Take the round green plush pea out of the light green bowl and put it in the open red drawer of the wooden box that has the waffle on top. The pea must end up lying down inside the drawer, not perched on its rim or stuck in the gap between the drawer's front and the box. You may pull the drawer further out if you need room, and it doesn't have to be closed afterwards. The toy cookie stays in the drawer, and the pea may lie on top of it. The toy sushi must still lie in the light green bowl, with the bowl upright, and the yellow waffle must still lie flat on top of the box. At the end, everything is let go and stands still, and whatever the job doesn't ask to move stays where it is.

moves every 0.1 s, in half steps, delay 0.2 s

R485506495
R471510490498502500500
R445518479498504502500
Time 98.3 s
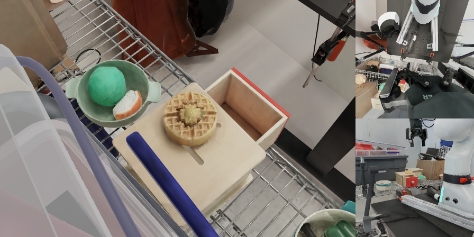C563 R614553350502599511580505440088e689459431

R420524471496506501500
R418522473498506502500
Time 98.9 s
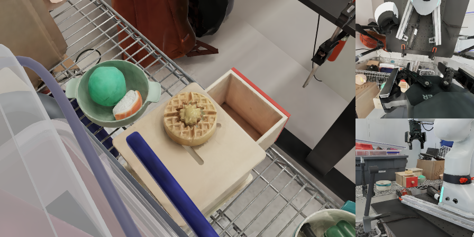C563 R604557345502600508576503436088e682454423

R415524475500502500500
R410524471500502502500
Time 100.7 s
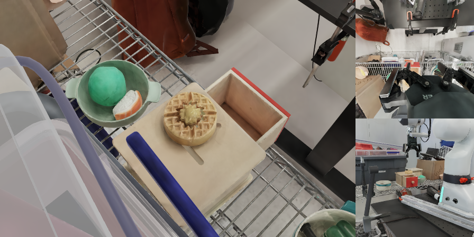C563 R556574328500600503568502427088e641452389

R410540463
R425534468496500501500
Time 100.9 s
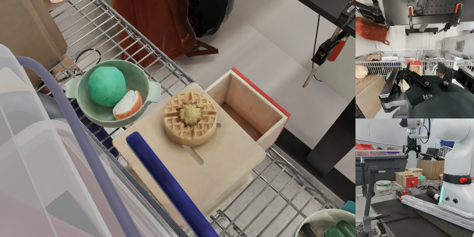C563 R552576327501600503567502426088e637454386

R422538470
R426538471
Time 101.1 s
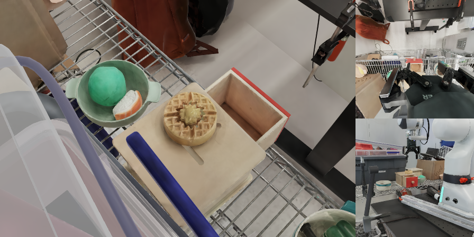C563 R546579325501600503567502426088e633456383

R426536471
R434532474
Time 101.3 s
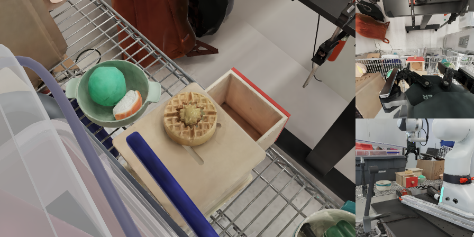C563 R542582323500600503567502425088e629458380

R442528476
R449524479
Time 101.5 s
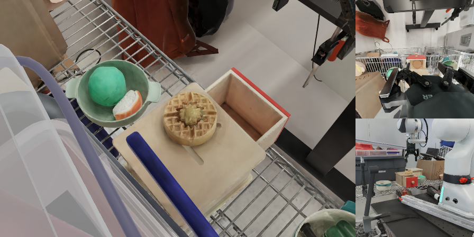C563 R538584322500600502567502425088e625461378

R457518481
R462516484
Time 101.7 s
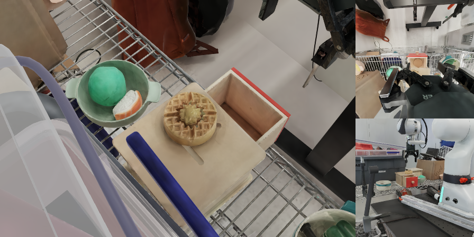C563 R535586320500600502567502425088e623463376

R468512487
R475508491
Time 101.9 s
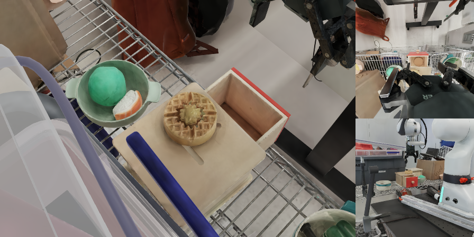C563 R532588319500600502567502425088e621464374

R477508491
R477508491
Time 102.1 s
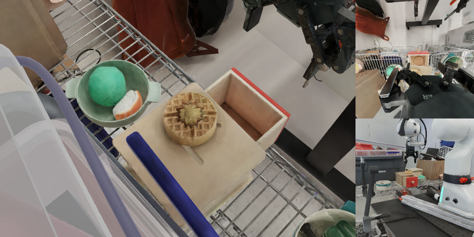C563 R531589319500600502567502425088e619466374

R475508491
R479508492
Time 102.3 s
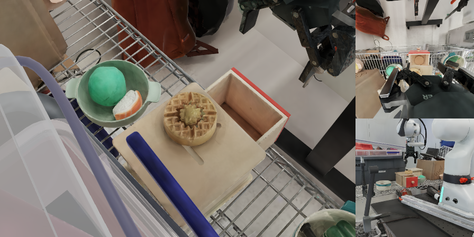C563 R530589318500600502567502425088e619466373

R483506494
R489502496
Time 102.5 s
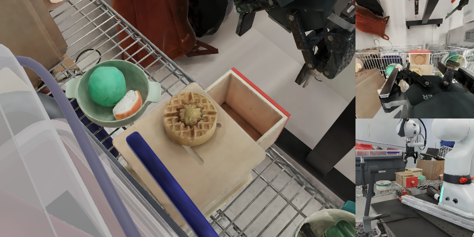C563 R528590318500600502567502425088e618467373

R490500498
R492498498
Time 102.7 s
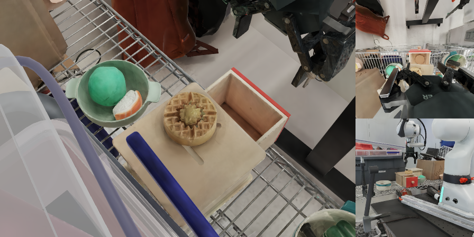C563 R528590317500600502567502425088e617468372

R494500499
R496500499
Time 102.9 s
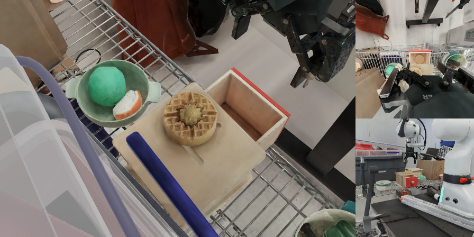C563 R527590317500600502567501426088e617468372

hold
hold
